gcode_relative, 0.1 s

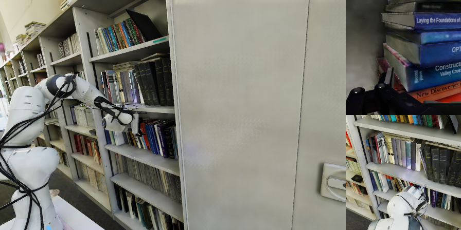R 759 108 251, 93 -12 -34, -36 -18 -92, 87. Camera -131 -813 611, 79 58 -21, 58 -81 -8

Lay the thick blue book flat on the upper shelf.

G91 G1 X-1.0 Y-0.2 Z-2.4 A0.4 B0.6 C-0.4 S88.0
